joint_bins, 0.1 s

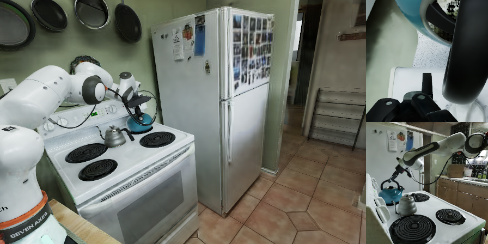R joints 19 61 10 -55 13 158 -49, 848 403 495, 53 44 -73, -79 58 -22, 56. Camera -76 -599 837, 78 51 -36, 52 -85 -8

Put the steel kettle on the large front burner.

128 127 128 127 128 128 128 163
